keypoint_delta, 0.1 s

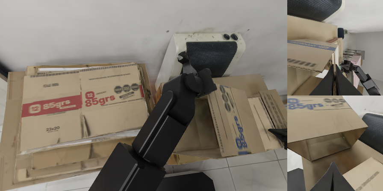R 574 578 121, -92 20 35, 35 0 94, 0. L 260 442 239, 77 52 38, 55 -84 4, 2. Camera 733, 10 92 39, 99 -11 0

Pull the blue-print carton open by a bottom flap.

R500500500500500500500500500 L469523496497504499502497498
